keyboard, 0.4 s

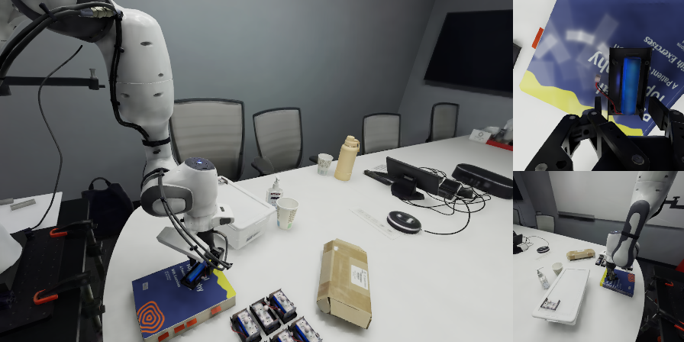R -115 601 538, 0 100 0, -90 0 43, 61. Camera 664, 4 45 89, 100 -8 0

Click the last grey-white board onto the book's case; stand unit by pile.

> r44 w27 e7 x1
